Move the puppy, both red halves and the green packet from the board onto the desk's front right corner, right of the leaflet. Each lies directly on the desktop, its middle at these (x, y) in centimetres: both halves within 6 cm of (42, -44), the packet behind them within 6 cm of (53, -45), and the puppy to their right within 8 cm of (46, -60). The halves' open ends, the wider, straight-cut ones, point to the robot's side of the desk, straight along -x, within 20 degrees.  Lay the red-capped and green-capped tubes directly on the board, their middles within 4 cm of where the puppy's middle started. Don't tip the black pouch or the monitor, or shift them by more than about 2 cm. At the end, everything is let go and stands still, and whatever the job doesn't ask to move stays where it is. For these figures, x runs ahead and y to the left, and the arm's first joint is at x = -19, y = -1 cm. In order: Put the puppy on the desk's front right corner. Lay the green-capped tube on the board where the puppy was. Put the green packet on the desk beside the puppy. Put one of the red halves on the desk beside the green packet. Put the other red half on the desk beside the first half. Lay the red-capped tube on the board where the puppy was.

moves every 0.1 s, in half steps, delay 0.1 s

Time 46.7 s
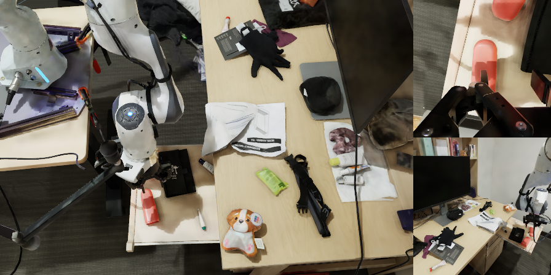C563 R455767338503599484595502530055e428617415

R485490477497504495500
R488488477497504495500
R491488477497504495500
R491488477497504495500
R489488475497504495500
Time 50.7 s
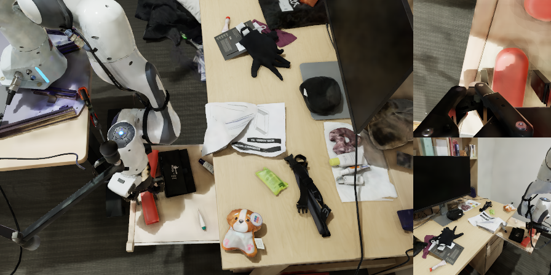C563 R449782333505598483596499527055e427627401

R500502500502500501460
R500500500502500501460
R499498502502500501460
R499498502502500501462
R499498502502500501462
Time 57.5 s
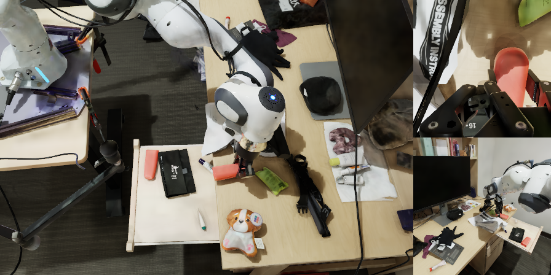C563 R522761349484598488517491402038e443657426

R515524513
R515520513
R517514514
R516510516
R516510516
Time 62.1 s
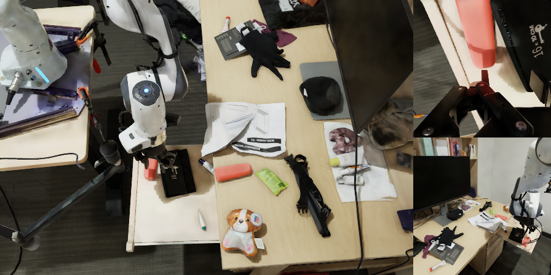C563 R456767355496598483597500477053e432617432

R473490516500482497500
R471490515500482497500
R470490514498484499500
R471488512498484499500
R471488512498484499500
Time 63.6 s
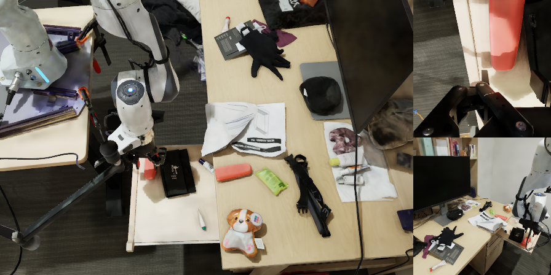C563 R449768357499599483600500491053e428613424

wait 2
R501504498
R501504498
R501504498
R503504497
R503504497
R503504497
R503504497
R503504497
R501528493499498502500
R502552488
R501574483
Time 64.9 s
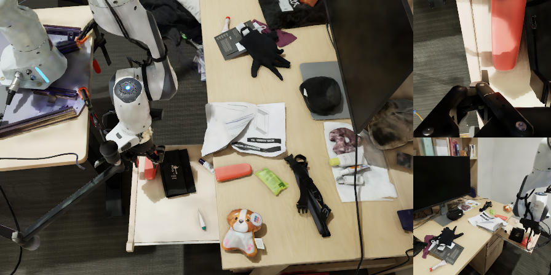C563 R449768357499599483600499491053e428612423

R501588477
R501582474
R502574476
R506550481
R509530486
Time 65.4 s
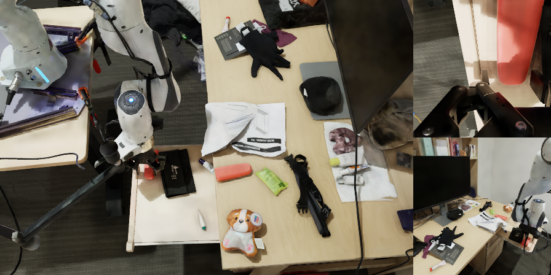C563 R448780356498599483600500491053e431621416

R508516491
R508508494
R505506497
R504506495
R501506496
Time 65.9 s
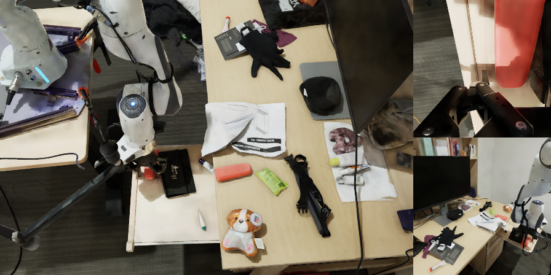C563 R449782355499598483600500492053e432624415

R500506497
R498506499500498500460
R498502499500498500460
R500500500500500500460
R500498500500500500460
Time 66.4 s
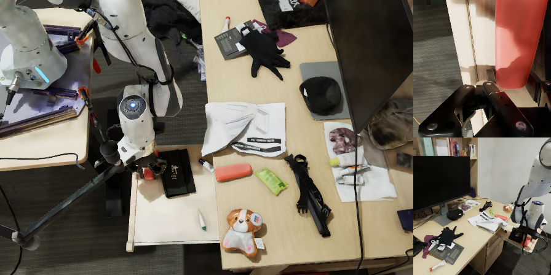C563 R449783354499598483600500493038e432625414

R502498501500500500465
R500498500500500500465
R500498500500500500465
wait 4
R499478502
R499458502
R499438502
R499424507
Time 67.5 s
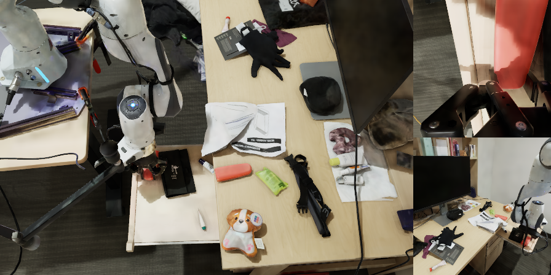C563 R449781353499598481600499493035e431624414

R496436517
R492454522
R488472524506504502490
R485484518506504502490
R486488517506504502490
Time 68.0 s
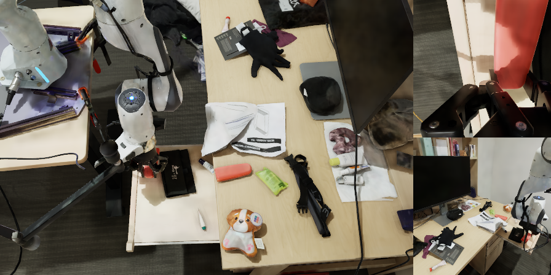C563 R451774352500598480600499494035e430619419

R487488515506502502490
R491486514
R497488510
R499492507
R500496503
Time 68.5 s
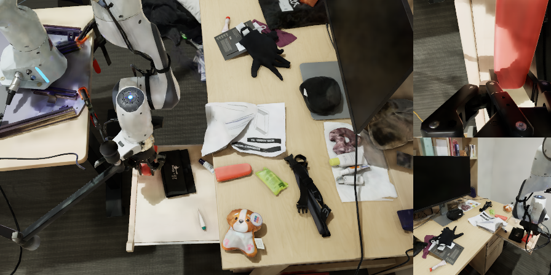C563 R449773354499598483600500493035e430617420

hold
R500502497
R501504496
R503504497
R503504497
R503504497
R503504497
R503504497
R503504497
R512482495498490499490
R523462491498480499490
R543436486498466499490
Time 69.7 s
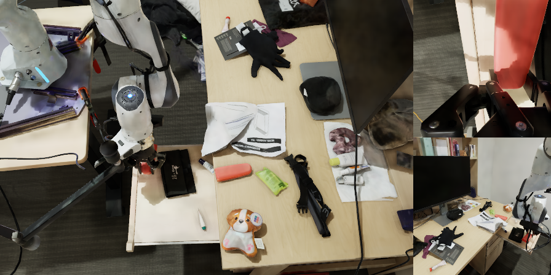C563 R449772354499598483600500494035e429615421

R558414487500456500490
R572410490501448498490
R579412491501446498490
R583428489503446497490
R587442484503448500490
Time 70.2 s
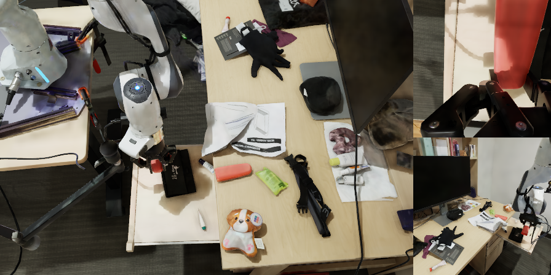C563 R461759351504598482598500521035e426609425

R567462486503460500490
R572474483500460500490
R579482481500458500490
R575488480500462500490
R584492474500462500490
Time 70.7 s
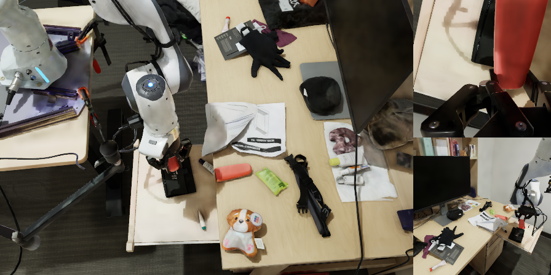C563 R475752349508598484589500545035e424607425

R588498470500460500490
R583506470500462500490
R591508470500460500490
R597510469500458500490
R591510472501462498490
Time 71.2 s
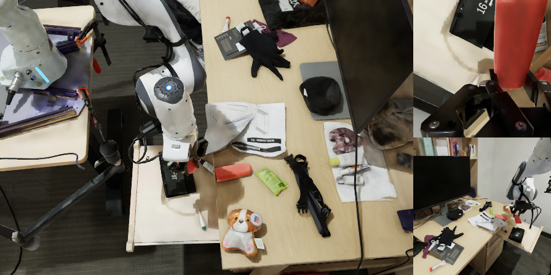C563 R488749346510599486578500563035e426610422

R597510472501460498490
R600510472501458498490
R593510474501462498490
R597510472501460498490
R603510472501458498490
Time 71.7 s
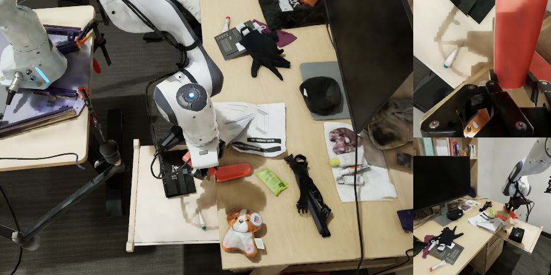C563 R503747342513599489562501579035e428616418

R594512475500462497490
R600512475501460496490
R604514473503458497490
R594516475503462497490
R590528474503458497490
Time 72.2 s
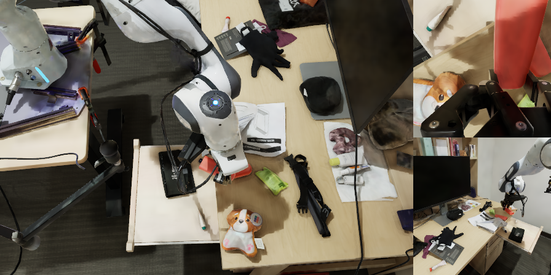C563 R518745339514599493542501591035e431624413

R586542476501452496490
R574564481501446496490
R560576485501446496490
R544568488501458496490
R536562491502464494490
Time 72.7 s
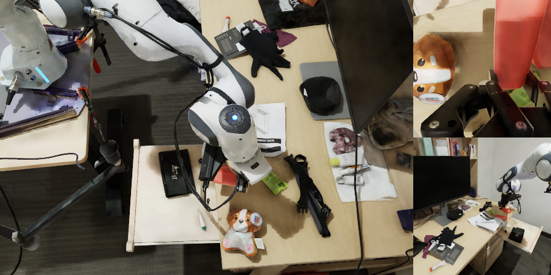C563 R527751336515599497516501599035e433636406

R532552493502468494490
R529544496504472495490
R527540496504474495490
R525532498502480494490
R523530498502486494490
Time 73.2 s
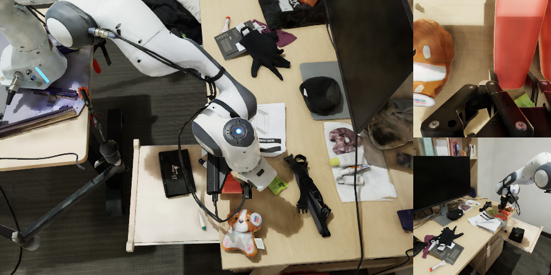C563 R530759335515599500500500600035e433645402

R520530501502490494490
R519530503502492494490
R516532503504494495490
R514528502504494495490
R516522500502494494490
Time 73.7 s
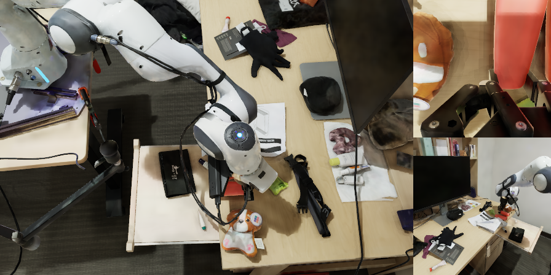C563 R530762335515599500497501600035e433649402

R516516500502494494490
R514512502502496494490
R514512502502496494490
R514512502502496494490
R512512502502496494490
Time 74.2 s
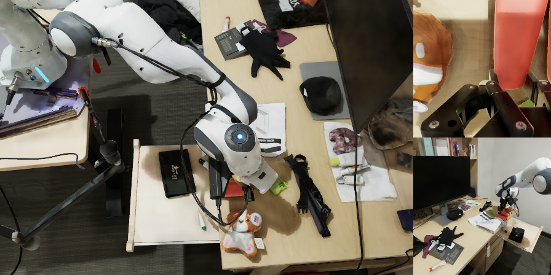C563 R531763335515599500496500600035e433651401

R508508499501498496517
R507504498500498497517
R506500500500500497517
R504498501501500498511
hold
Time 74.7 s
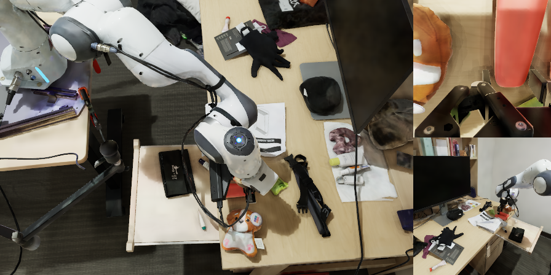C563 R532765335517599502494499600051e433653400

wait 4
R498476506
R495452512500498500500
R490430546500490503500
R483412582499482507500
R473406619499476510500
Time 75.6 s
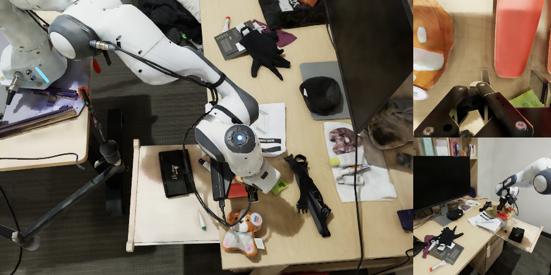C563 R534760336518598502492500600052e433649401

R463404639500472513500
R454416634498474514500
R448428621497476513500
R443440604497478513500
R443450598495480512500
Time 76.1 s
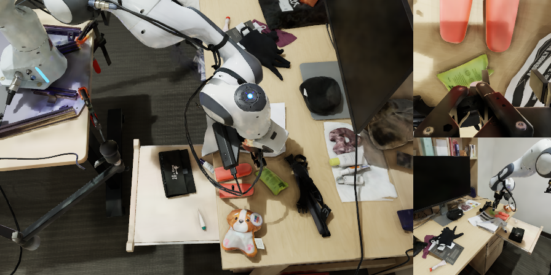C563 R535747358514599504476499597052e433632411

R447454597495480509500
R453458596495480509500
R456460599494480508500
R457462600494480508500
R458464596494482508500
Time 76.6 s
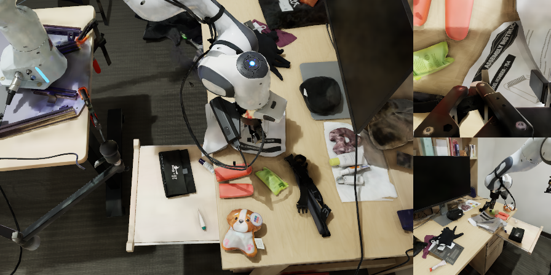C563 R533741375509599505463499593052e431621419

R458464596494482508495
R460464594494482508495
R462464591492482506500
R462466591492482506500
R461466593492484506500
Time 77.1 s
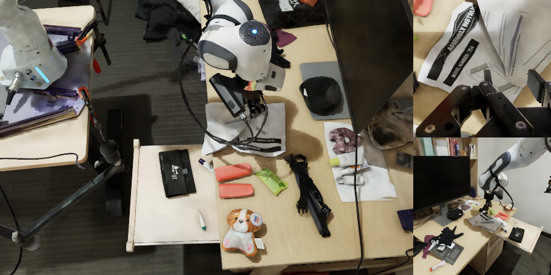C563 R531737393505600504451499587047e430614427

R461466590494484508500
R462468591494486508500
R462468591494486508500
R462470588494486508500
R459472589494486508500
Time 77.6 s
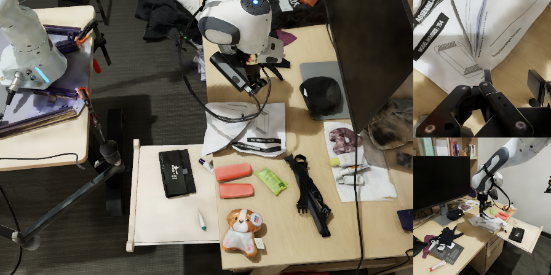C563 R531734412503600502439500580047e428610434

R459474589492486509500
R458476587492488509500
R459478589492488509500
R459482589492486509500
R460484584492486509500
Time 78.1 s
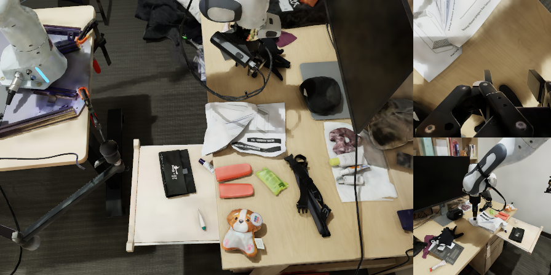C563 R530732430501600500430500571047e426607440

R462488583492486509500
R462490583491486508500
R464490580491488508500
R466494581489488507495
R468498581489488507495
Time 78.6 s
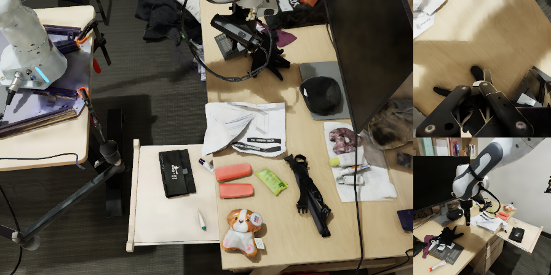C563 R528733448498600498421500561047e426607446

R471502578489486507500
R474508577488486505500
R477514577488486505500
R481518575488488505500
R485522576488488505500
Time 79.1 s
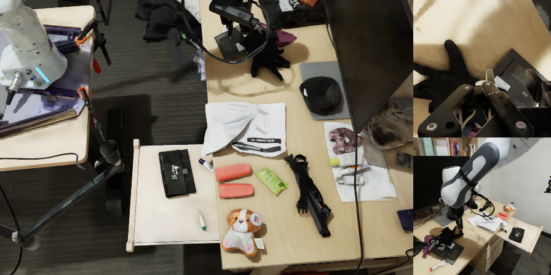C563 R525734466497600495414500551042e425608453

R491524576488488505500
R493524573486488504500
R495526574486486504500
R496526576487486502500
R498526574487486502500
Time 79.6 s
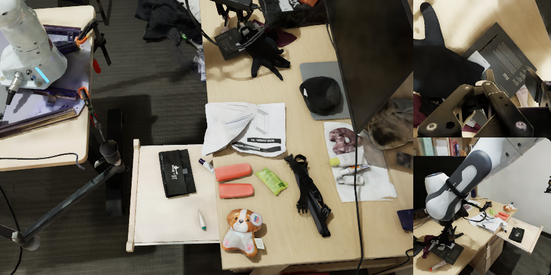C563 R523739483496599491408500540042e427612460

R498526574487488502500
R498526577487488502500
R499526575487488502500
R500526574487488502500
R503524565486488501500
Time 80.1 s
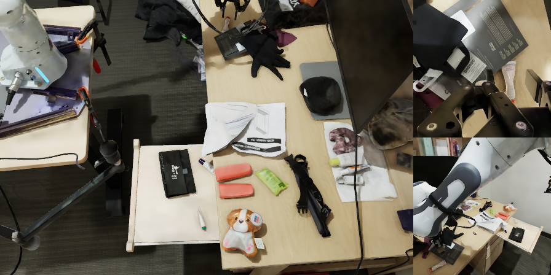C563 R521744500495599488404499528042e429619467

R503522555486490501500
R505518544489494501500
R504512529489496501500
R505508522490498499500
R503506515490498499500
